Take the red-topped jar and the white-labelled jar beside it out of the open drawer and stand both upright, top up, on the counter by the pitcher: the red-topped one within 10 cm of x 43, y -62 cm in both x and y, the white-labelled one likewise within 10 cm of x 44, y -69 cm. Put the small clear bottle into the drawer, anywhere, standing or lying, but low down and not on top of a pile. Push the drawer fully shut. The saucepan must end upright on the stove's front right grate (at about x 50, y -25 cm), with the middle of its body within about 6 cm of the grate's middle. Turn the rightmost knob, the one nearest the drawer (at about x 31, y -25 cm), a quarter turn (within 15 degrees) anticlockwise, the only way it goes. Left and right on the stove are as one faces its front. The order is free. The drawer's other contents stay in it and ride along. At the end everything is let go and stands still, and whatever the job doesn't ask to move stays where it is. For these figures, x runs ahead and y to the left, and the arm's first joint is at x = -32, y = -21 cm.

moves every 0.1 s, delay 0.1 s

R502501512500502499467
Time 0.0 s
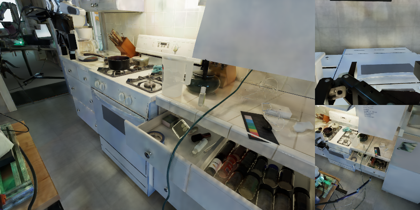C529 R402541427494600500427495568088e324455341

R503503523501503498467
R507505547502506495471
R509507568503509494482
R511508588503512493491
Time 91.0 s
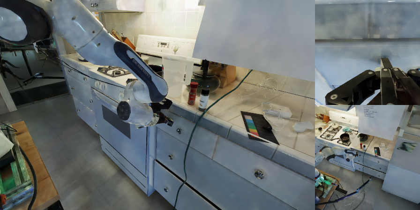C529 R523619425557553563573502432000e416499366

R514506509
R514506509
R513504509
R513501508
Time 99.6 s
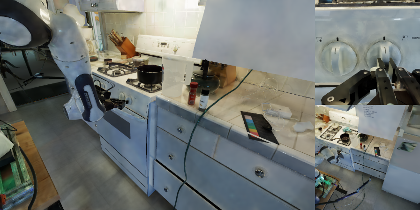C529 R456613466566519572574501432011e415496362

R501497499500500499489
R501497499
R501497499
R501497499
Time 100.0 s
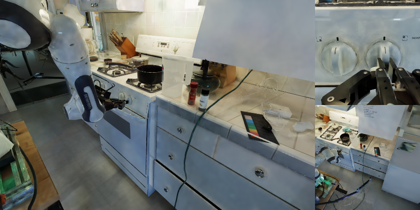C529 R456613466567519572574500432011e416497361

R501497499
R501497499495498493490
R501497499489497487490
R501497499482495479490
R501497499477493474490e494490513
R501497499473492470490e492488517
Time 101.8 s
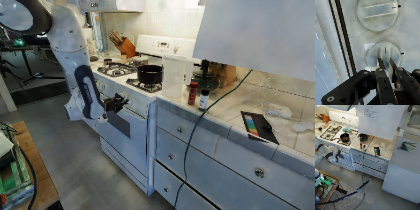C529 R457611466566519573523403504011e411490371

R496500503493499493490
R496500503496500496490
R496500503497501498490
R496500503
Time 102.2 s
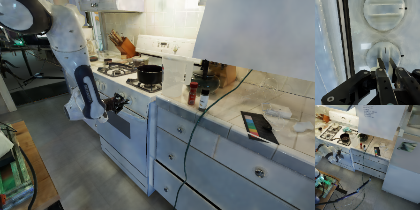C529 R457611466566519573516402511011e411490371

R496500503e498498507
R496500503e498499507
R496500503
R496500503
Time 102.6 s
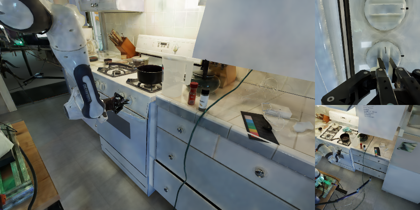C529 R457611466567519571515402513011e411490372

R496500503
R496500503
R496500503
R496500503
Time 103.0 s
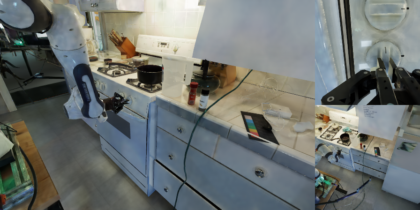C529 R457611466568520571515402513011e410489372

R496500503501498500529
R496500503501498500529
R497500502501499500527
R502500497501500500518
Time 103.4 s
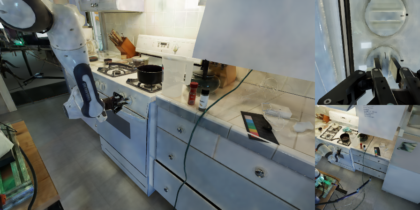C529 R455611468566519572514402513027e410489373

R507501491501502500508
R508501490
R507501491
R505502493
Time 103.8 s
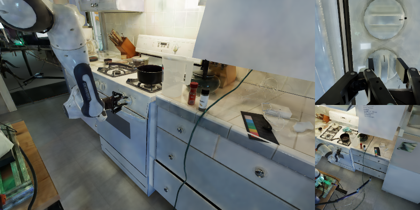C529 R455611468567519572514402513040e410489374

R502502496
hold
R499502502
R499501502
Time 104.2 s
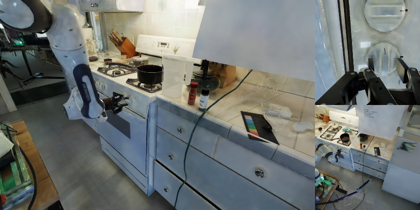C529 R456611466567519572514402513040e410489372

R493499495
R487497488
R476493476
R469490465e494485473
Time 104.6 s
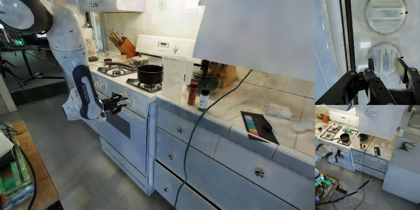C529 R455612465567519572514402512040e411490372

R467487461e492482469
R469484461
R475484468
R480484476497499498500
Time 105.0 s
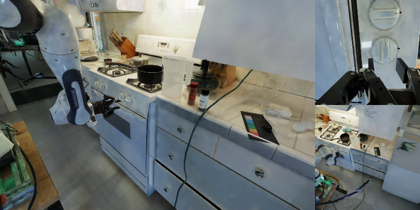C529 R445611455567519572517402510040e411488365

R487486487497498497500e491486484
R493487493497498497500e492489488
R498489496498499497500
R500493497498499498500
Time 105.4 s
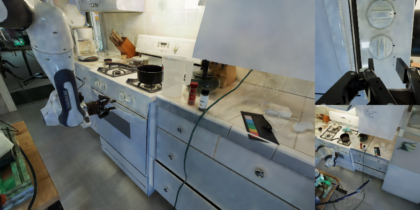C529 R441609451567518572516402510040e409486361

R500494498497499498500
R500495499497499498500
R500496499497499498500
R501497498
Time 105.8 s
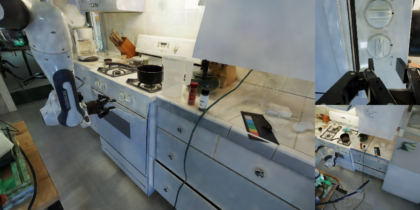C529 R441608451567518572515402511040e409486359

R501499498
hold
R500502500
R500502500
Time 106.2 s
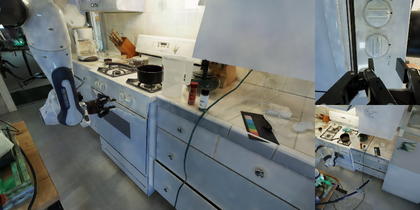C529 R441607450567518572513402512040e408484359

R500502501
R501502500
R501502500
R501502500
R501502500
hold
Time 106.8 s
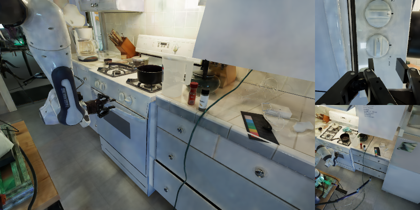C529 R441607450566519572513402513040e408484359

hold
hold
hold
hold
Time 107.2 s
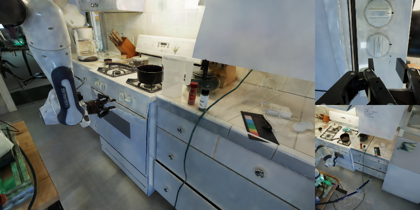C529 R441607450567519572514402513040e408484359

hold
hold
hold
hold
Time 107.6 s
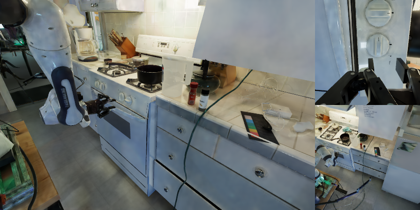C529 R441607450567519572514402513040e408484359

hold
hold
hold
hold
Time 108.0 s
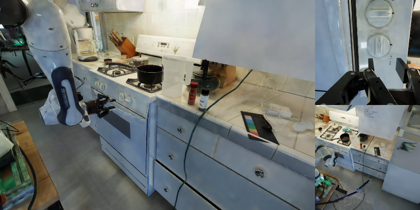C529 R441607450567519572514402513040e408484359

R502499501
done
